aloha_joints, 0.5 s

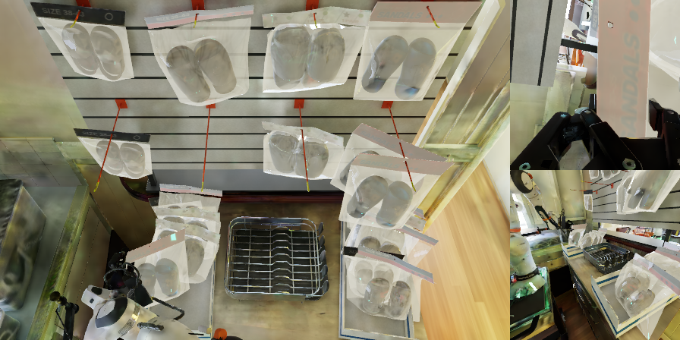R joints 22 7 32 -125 -104 126 25, 508 444 282, 96 2 -29, -28 -24 -93, 51. Camera -16 2 1504, 59 2 -80, 3 -100 0
[0.392, 0.118, 0.566, -2.186, -1.817, 2.207, 0.433, 0.61]

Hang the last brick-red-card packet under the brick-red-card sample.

[0.430, -0.152, 0.601, -2.368, -1.999, 2.163, 0.809, 0.13]
